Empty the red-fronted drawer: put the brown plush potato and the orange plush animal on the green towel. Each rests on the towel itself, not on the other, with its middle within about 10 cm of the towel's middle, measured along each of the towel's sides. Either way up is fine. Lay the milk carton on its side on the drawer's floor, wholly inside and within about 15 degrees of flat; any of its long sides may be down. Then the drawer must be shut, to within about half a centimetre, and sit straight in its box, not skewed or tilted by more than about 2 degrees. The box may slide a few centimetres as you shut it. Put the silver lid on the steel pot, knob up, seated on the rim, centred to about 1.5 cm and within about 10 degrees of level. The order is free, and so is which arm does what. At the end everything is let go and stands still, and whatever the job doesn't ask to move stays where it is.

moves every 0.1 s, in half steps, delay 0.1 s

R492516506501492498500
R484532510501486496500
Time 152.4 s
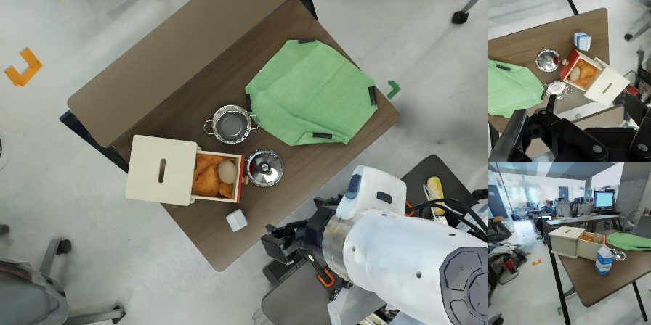C586 R518660238470595510414478455088e624570155

R473556519504474495495
R460574528504466493495
R460570528504468493495
R454572534504466493500
R451572537504464493500
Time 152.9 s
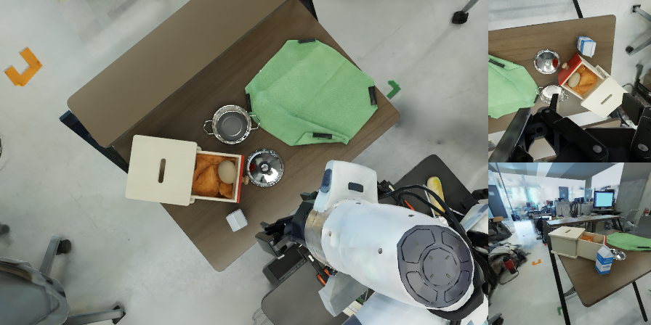C586 R514672240473596507421482441083e618570161

R455562536506468494500
R454566540506466494493
R452570542507462492493
R457562539507466492495
R454568542507464492500
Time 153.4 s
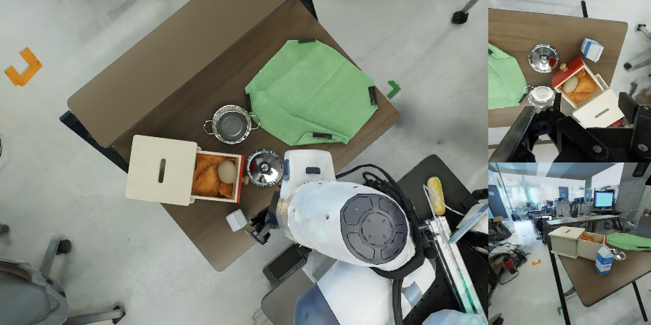C586 R508685243477597503434487426076e607572172

R451572544507462492500
R456564541506466494500
R454570542506466494493
R451574544507462492493
R454564540506466494495
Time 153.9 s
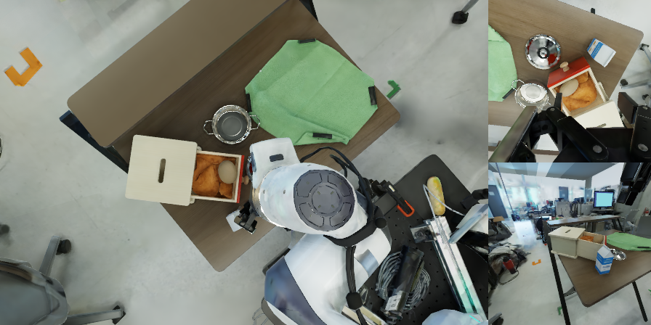C586 R502698248481598501450491414069e596576183

R452570542509464492500
R449574543509462492500
R453566538508466494500
R453562538506468494493
R458556535506472495493
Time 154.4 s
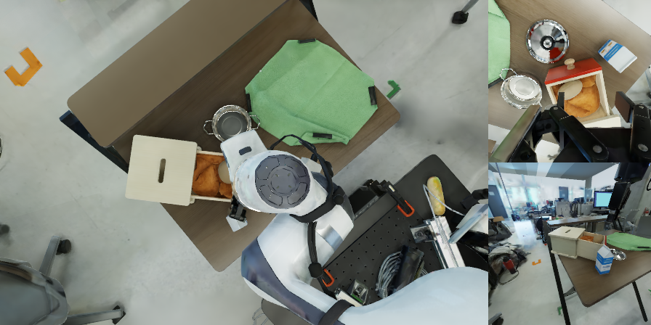C586 R496711252486599500468495405067e587583192

R460548534506474495495
R463540531506476495500
R469532526505480497500
R472524523505482497500
R477518520505486497500
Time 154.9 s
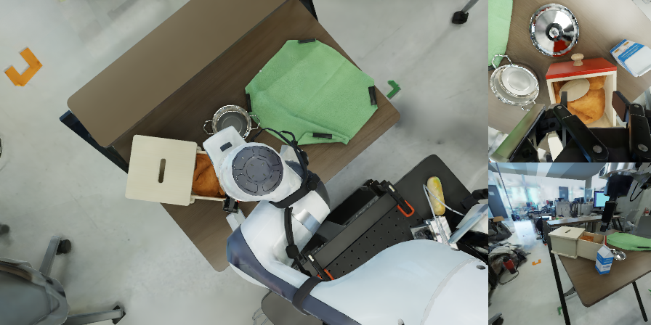C586 R492719255488599500480497402062e581589197

R480514519505486497500
R480514517504488499500
R482514518504488499500
R482514518503488497500
R485510516502490499500
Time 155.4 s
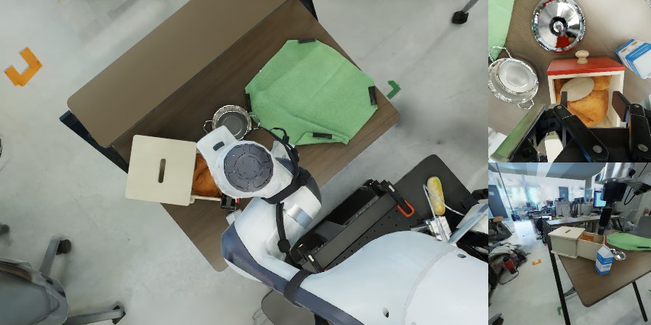C586 R490722256489599500485498401062e578592199

R487506515502492499500
R490500512502494499500
R493498510
R493496510
R493496510
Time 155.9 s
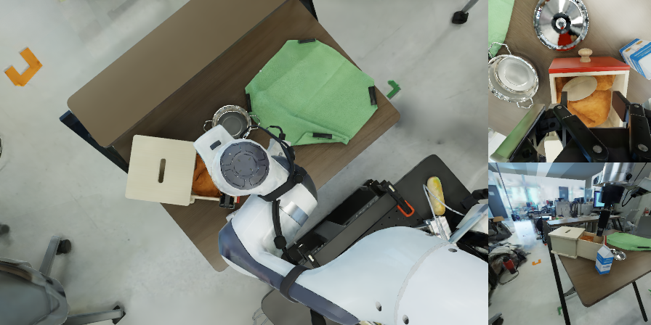C586 R489723257489599500487499401062e577593200

R493496508
R496498505
hold
hold
hold
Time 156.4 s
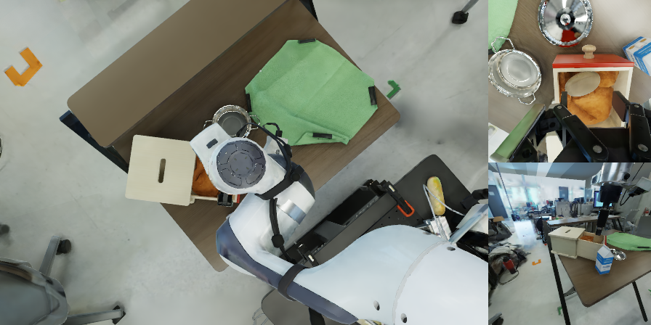C586 R488723258490599501489500401062e577594200

hold
hold
R504506501
R504512501
R504518501
R504520501
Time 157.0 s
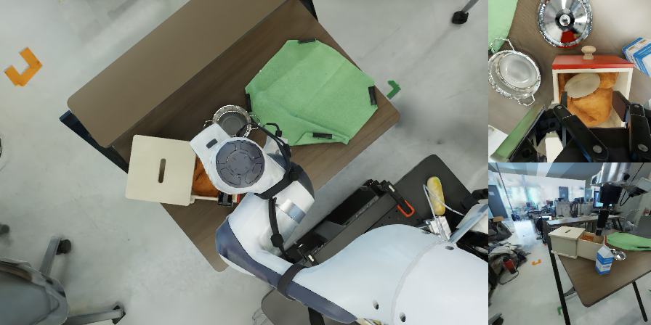C586 R489724258490600500489499401062e577594201

R503522503
R501522504
R500522506
R498522506
R498520508
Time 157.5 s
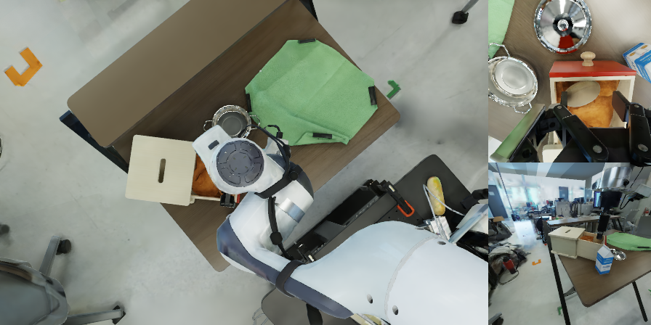C586 R490728257492600499489498401062e576596202

R496520507505498506500
R493520508505498506500
R493520508
R496522507
R493522508
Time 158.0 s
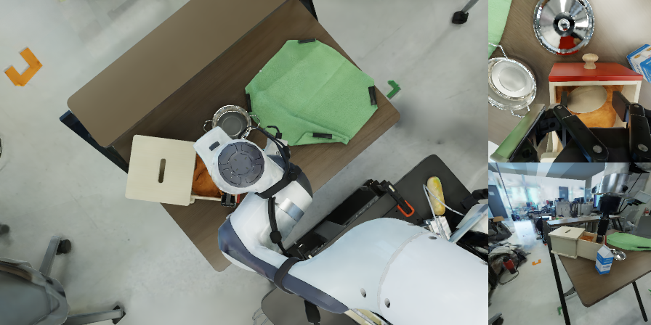C586 R490731257491600500490499401062e575597203

R493522508
R493520510
R493514508
R493508508
R493504508
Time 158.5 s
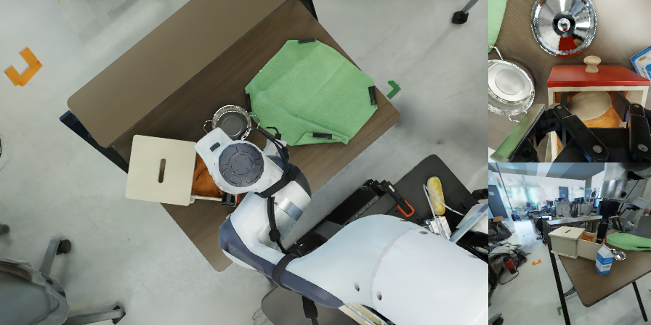C586 R490734257491600499490499401062e574599204

R493500508
R493500508503502503460
R496502505501502502460
R499502504502502501460
R499502502502500501460
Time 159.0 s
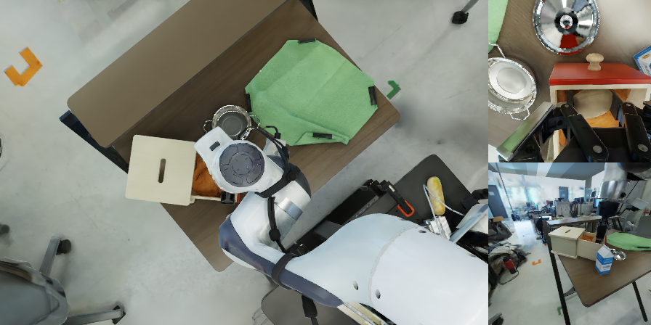C586 R489734258490599501490500401046e573599204

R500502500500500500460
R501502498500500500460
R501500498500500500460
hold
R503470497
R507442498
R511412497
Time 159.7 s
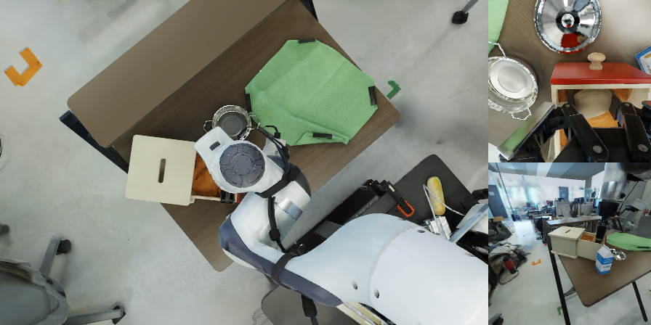C586 R488734259489599502490500401046e574598203

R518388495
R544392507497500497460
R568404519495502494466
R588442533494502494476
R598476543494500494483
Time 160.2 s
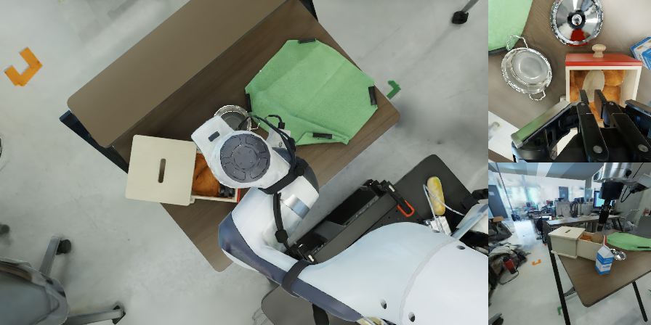C586 R492718264489599504489503401006e579593200

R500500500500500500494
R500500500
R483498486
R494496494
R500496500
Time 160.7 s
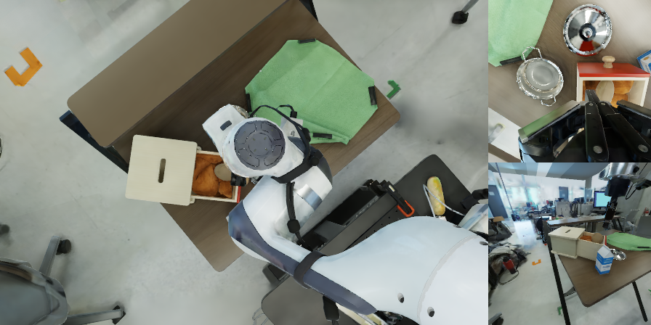C586 R495717267490599504490503401000e581591201

R502496501
R502496501
R497496495498502499514
R495496490498502499512
R488498484496502499525
R484500476496502501515
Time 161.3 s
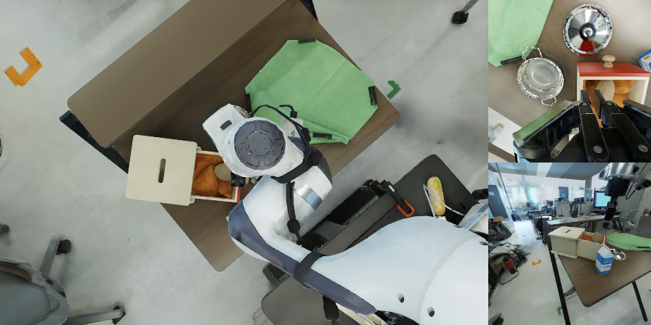C586 R495717267490599504489503401013e581591201

R480502471494502500529
R477506466494502500519
R477512466494502498527
R478514468494502498521
R481516473494502498511
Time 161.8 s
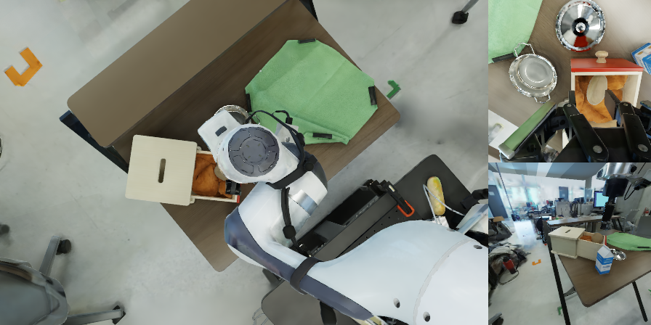C586 R492718263490599503489502401053e580592200

R482514476
R483514480
R483514480
R483512480
R486508485
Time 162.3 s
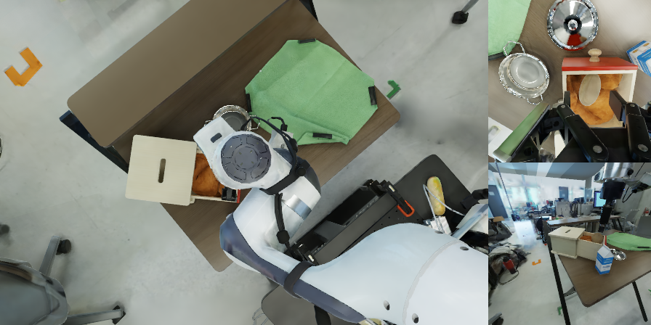C586 R490721260490600502488501401055e578593200

R489504488
R490502493
R492502493
R492502493
R492502493
R494502494
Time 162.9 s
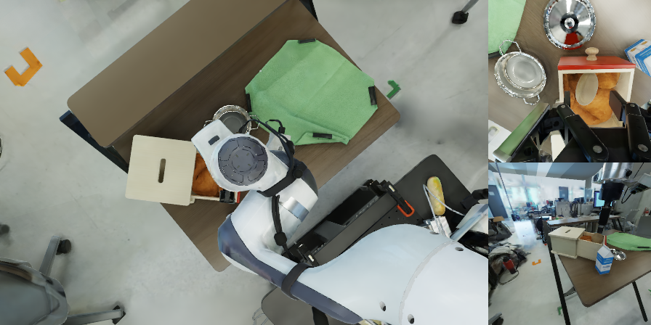C586 R489721259490600501488500401055e578593200

R497500497
hold
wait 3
R501506498
R501512498
R500518500
